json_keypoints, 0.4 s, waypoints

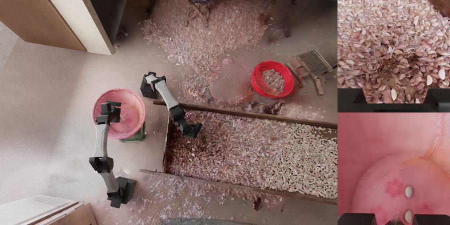R -128 53 305, 3 46 -89, 100 0 4, 12. L 414 45 372, 72 -21 -66, -28 -96 0, 31. Camera 299 -158 1476, -6 28 -96, 98 22 0
{"right": {"points": [-131.3, -1.9, 412.1, -143.4, 52.9, 304.8, -111.7, 52.9, 305.9]}, "left": {"points": [327.5, 69.9, 451.7, 406.6, 20.6, 372.0, 420.8, 69.4, 372.1]}}

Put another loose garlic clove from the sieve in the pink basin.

{"right": {"points": [-138.8, 2.9, 406.4, -150.5, 60.8, 301.2, -124.5, 61.0, 301.6]}, "left": {"points": [327.0, 65.5, 449.4, 407.7, 18.3, 370.0, 420.6, 67.8, 370.2]}}
